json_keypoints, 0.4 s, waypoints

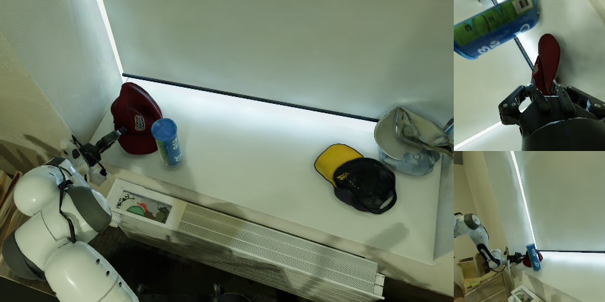R 701 214 80, 74 -64 -21, 15 46 -87, 40. Camera 6 -155 1282, 46 0 -89, 0 -100 0
{"arm": {"points": [611.7, 290.0, 105.6, 696.2, 199.7, 106.8, 705.4, 227.7, 54.2]}}

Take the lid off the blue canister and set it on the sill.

{"arm": {"points": [610.8, 292.9, 103.2, 694.1, 196.6, 117.1, 707.3, 238.5, 38.9]}}
